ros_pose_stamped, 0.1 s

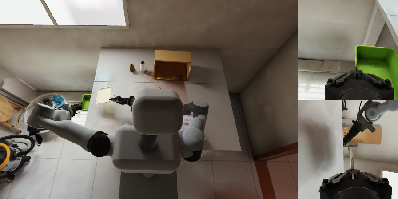R 413 293 104, 25 91 -32, -1 34 94, 6. L 466 577 -73, 74 -9 -66, 0 -99 14, 2. Camera -189 -18 1244, 47 1 -88, 2 -100 0
right_pose: {position: {x: 0.4131, y: 0.2930, z: 0.1036}, orientation: {x: 0.069, y: 0.810, z: 0.572, w: 0.106}}
right_gripper: {position: 0.0057}
left_pose: {position: {x: 0.4661, y: 0.5771, z: -0.0730}, orientation: {x: 0.912, y: 0.026, z: 0.406, w: 0.063}}
left_gripper: {position: 0.0025}

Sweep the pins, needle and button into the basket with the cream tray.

right_pose: {position: {x: 0.4155, y: 0.2840, z: 0.1038}, orientation: {x: 0.070, y: 0.810, z: 0.572, w: 0.106}}
right_gripper: {position: 0.0000}
left_pose: {position: {x: 0.4659, y: 0.5770, z: -0.0731}, orientation: {x: 0.911, y: 0.026, z: 0.406, w: 0.063}}
left_gripper: {position: 0.0000}
